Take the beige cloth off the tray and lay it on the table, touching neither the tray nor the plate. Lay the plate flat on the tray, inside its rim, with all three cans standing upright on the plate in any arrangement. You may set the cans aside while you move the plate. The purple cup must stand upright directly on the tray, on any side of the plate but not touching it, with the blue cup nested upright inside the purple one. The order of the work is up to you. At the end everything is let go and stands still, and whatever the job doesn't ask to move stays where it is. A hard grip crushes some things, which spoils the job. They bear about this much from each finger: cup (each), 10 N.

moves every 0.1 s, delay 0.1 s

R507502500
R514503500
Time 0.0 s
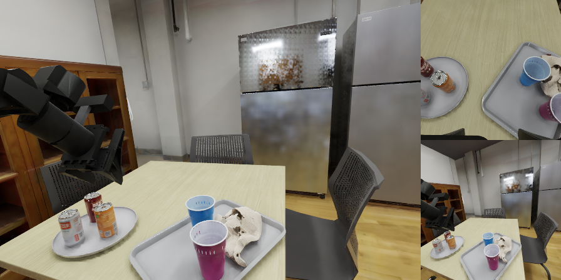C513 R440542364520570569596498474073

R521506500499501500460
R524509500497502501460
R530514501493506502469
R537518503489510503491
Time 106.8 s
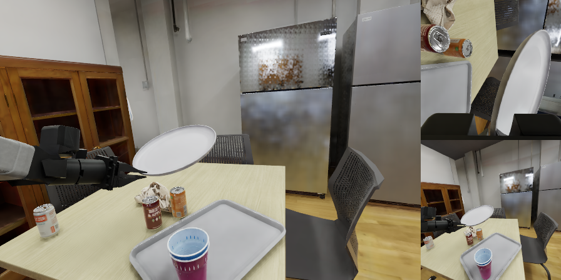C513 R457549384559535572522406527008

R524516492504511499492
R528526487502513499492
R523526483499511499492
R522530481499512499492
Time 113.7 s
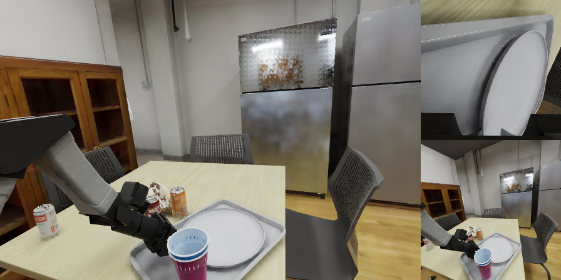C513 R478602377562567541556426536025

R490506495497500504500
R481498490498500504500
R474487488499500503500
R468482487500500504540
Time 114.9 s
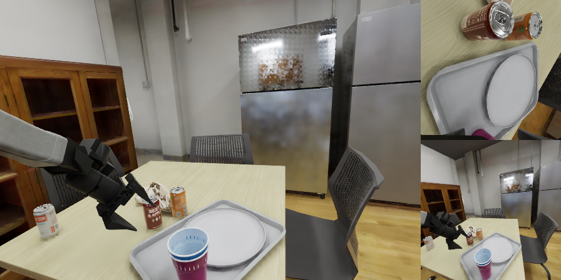C513 R452574376546576545567437538072

R440492516504498520500
R445496513503499518500
R457501509501499514500
R456503509500499515500
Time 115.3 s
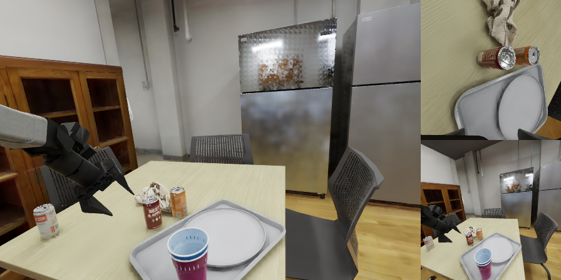C513 R436567382534579552574444536072

R453505509499498517500
R446505512500497519500
R455510509499497516500
R454515508497497516500
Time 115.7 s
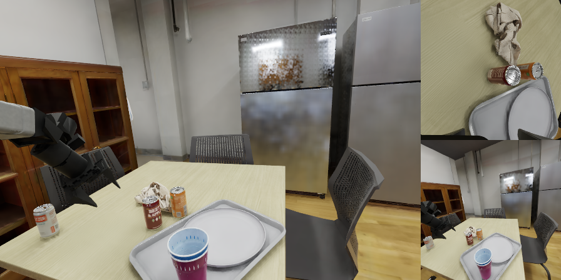C513 R425562386524579557580451535072

R451517507496497516500
R444516511496496517500
R453520507495497514500
R454523506494497514500
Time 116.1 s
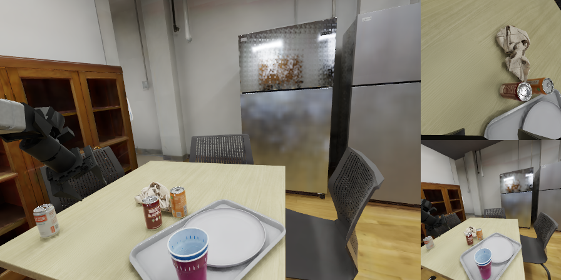C513 R413559389513578561584458535072

R452524507494497514500
R444522510495496515500
R453521507495497513500
R453522506495497513500
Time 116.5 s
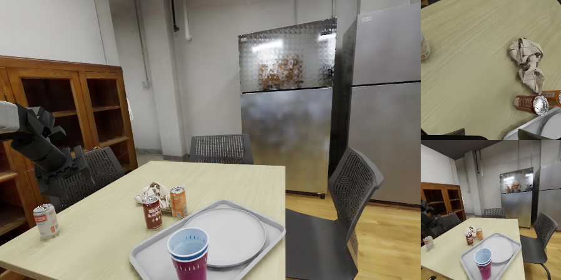C513 R402559392504578563586466537072

R451522508495497513500
R444522510495497514500
R453524505494497512500
R453524505494497512500
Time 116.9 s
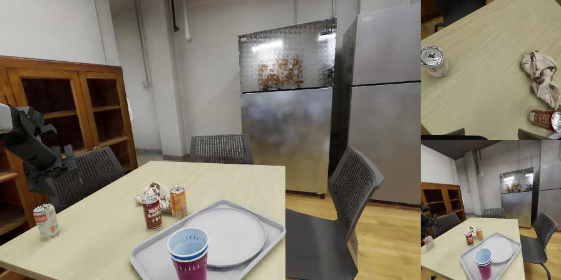C513 R390559396495575565588473538072

R451524506494497513500
R444523508495496514500
R453525503493496511500
R453525503493496511500
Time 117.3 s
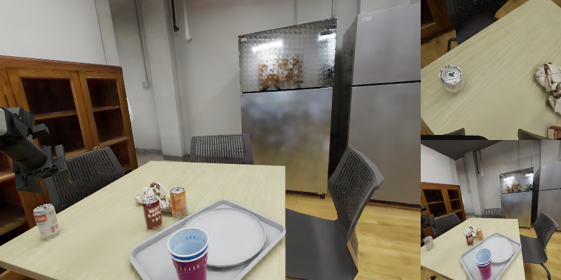C513 R379559399486572568590481539072

R451525505494496512500
R448525506494496513500
R447528505493496512500
R451530506493496511500
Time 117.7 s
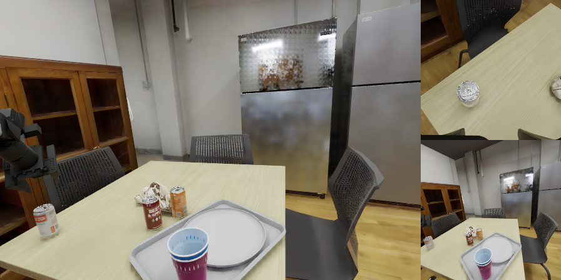C513 R367558403477568569590488541072

R463530503492497508500
R471533504491497505500
R475534506492497503500
R476536507492497502500
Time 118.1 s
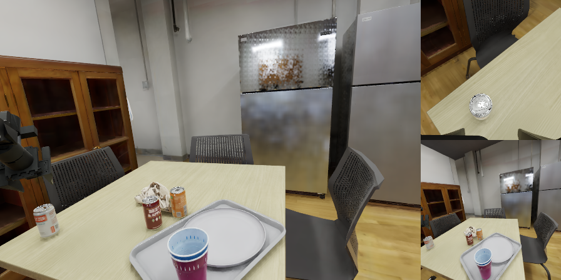C513 R360559407472566570591494542072

R478538504491497502500
R479536502491497502500
R480533500492497502500
R481533500492497502500
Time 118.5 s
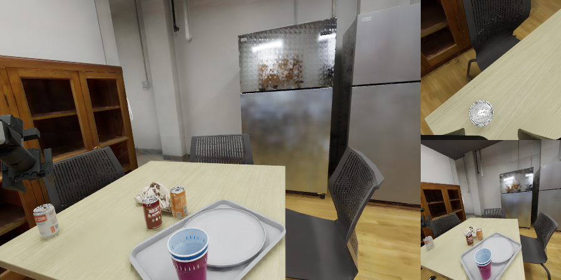C513 R357562411472566570591494542072

R481534500492497502500
R481535500492497501500
R482535499491497501500
R483533497491497501500
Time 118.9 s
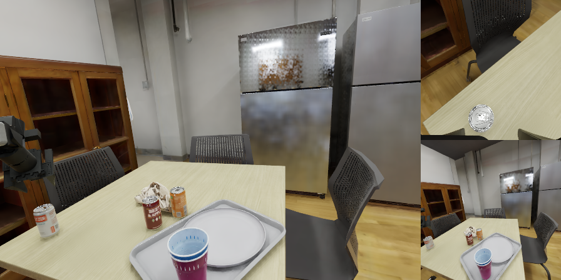C513 R356563413472566570591494542072

R484532494492497501500
R485532493492497501500
R486532492491497501500
R486532493491497501500
R486532493492497501500
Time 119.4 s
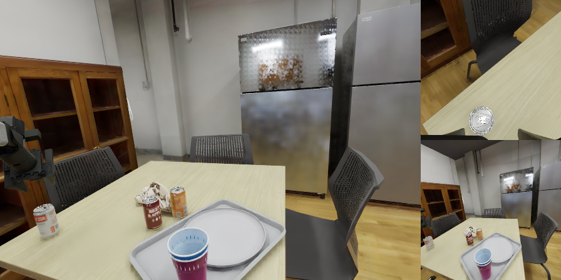C513 R355563413472566570591495542072

R488529493492498501500
R492521494494498501500
R497510497497499501500
hold
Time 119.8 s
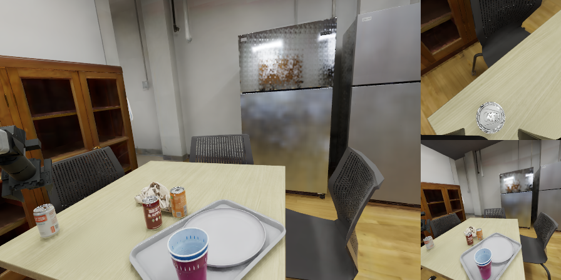C513 R352571411469570564590498545072

hold
R502499501
R502499501
R502499501
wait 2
R500504501
R499510503
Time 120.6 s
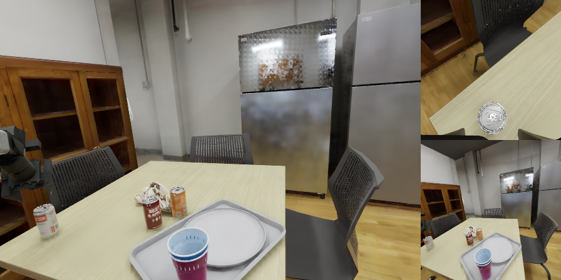C513 R351571412468570564589499545072

R497524507
R496539510
R498541506496500497500
R498541505496500497500
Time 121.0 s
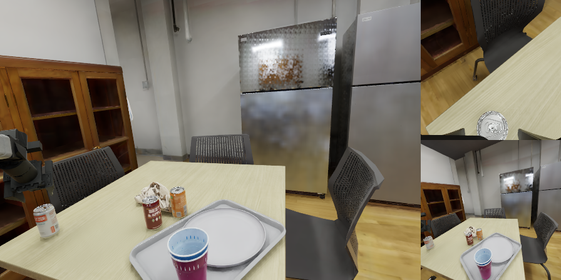C513 R350575415468568566589499545072

R497531508
R496524510
R497520508
R497516508
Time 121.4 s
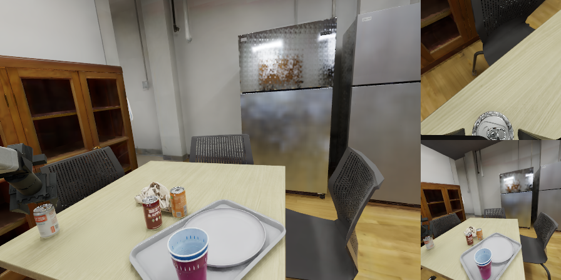C513 R349586416469570564589499545072

R497511509
R497508509
R497508508
R497509507
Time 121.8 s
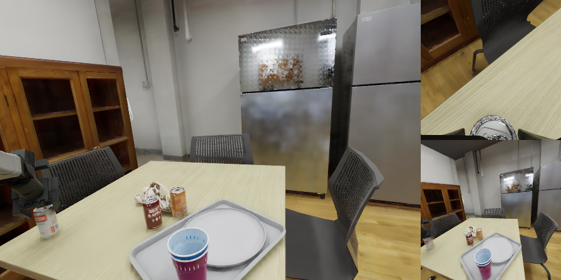C513 R348590418469571564589499545072

R498507506
R498507506
R498507507
R498506506
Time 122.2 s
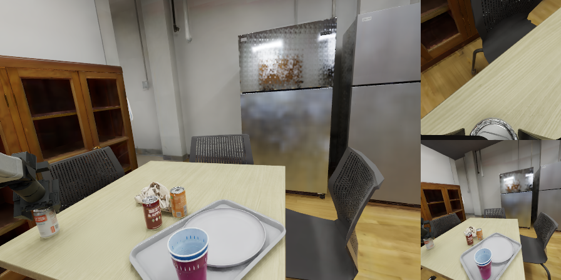C513 R348592419469571563589499545072

R499504505
R499502504
R499501504
R499501504
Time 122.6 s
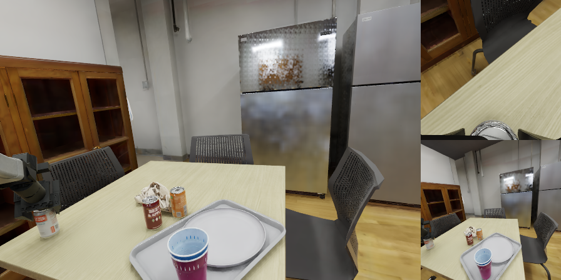C513 R348593419469571564589499545072

R499502504
R499502502
R500502501
hold
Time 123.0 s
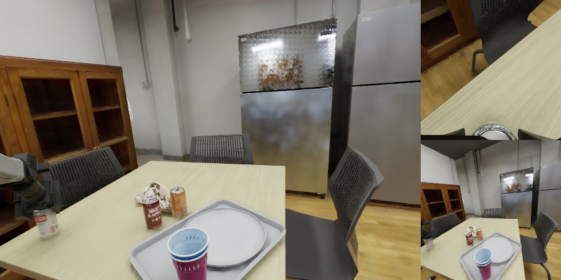C513 R347593420469570564589499545072

hold
hold
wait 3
R500500500500500500473
R500500500500500500473
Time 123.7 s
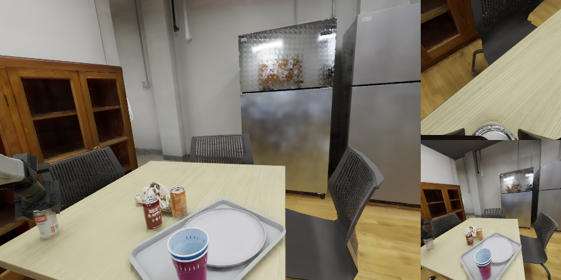C513 R347593420469570564589499545066

R500500500500500500485
R500500500500500500491
R500500500500500500491
R500500500500500500491
R500493500
R500487499
R500468499
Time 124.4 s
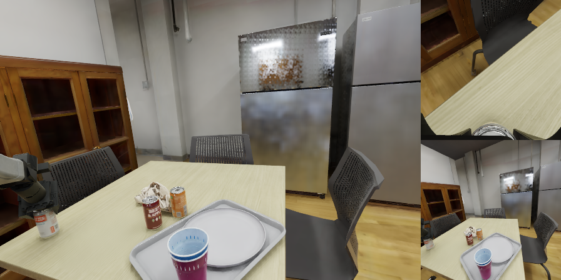C513 R347593420469571563589499545055

R500449500
R499435504504500502490
R498423508507500504490
R512431503508503504490
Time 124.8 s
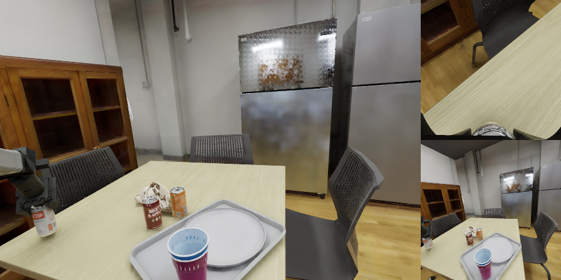C513 R349588417471576558589499545055

R526440498508506504490
R531450495507507504490
R540457494506509503490
R544462493506510503490
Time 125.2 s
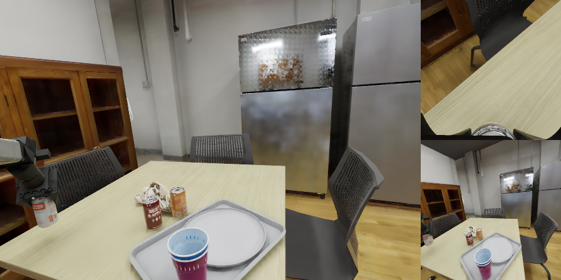C513 R354580416472574561590499543055

R547467488505511502490
R535468491505509502490
R535467491506509503490
R537467491507510503490
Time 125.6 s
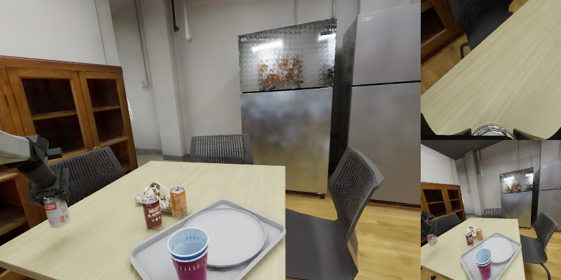C513 R366580413477575563594499535055

R545468487505511503490
R537468491506510502490
R537469492506510502490
R538471490506510502490
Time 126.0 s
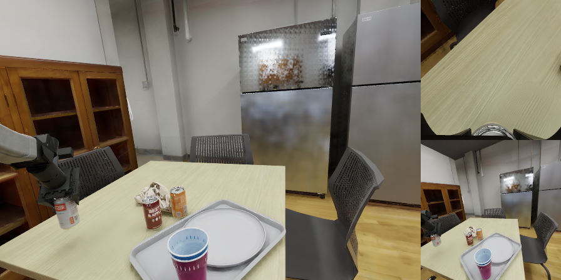C513 R378580410482575564596499528055

R543473486505510502490
R536472490506509502490
R537472490506509502490
R537473489506509502490
